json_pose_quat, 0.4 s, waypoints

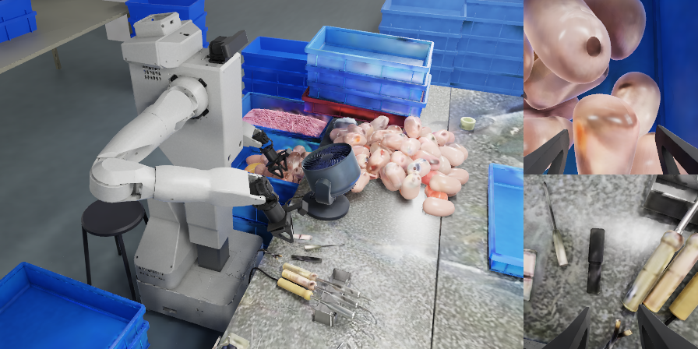R 496 -389 128, 48 13 -87, 25 -97 0, 38. L 235 375 -168, 60 0 -80, 0 -100 0, 69. Camera 805 -1510 1166, -28 78 -56, 94 34 0
{"right": {"position": [0.496, -0.389, 0.128], "rotation": [0.034, -0.959, -0.120, -0.253], "gripper": 0.038}, "left": {"position": [0.235, 0.375, -0.168], "rotation": [0.001, -0.948, 0.003, -0.317], "gripper": 0.069}}

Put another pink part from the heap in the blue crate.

{"right": {"position": [0.494, -0.387, 0.127], "rotation": [0.034, -0.960, -0.120, -0.251], "gripper": 0.039}, "left": {"position": [0.245, 0.371, -0.017], "rotation": [0.015, -0.916, -0.024, -0.399], "gripper": 0.070}}
